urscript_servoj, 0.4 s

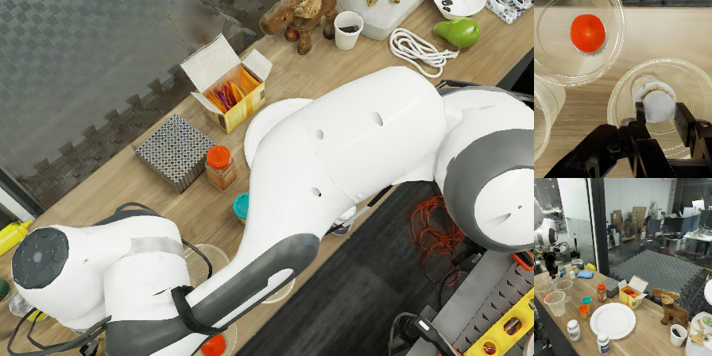R joints 9 64 45 -78 -41 117 58, 517 471 106, -15 0 -99, 0 100 0, 27. Camera 289 415 989, 29 -29 -91, -71 -71 0
servoj([0.1493, 1.1171, 0.7906, -1.3623, -0.7112, 2.0449, 1.0174])
rq_move(172)

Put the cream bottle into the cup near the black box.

servoj([0.1422, 1.1001, 0.7863, -1.3852, -0.7170, 2.0638, 1.0289])
rq_move(255)
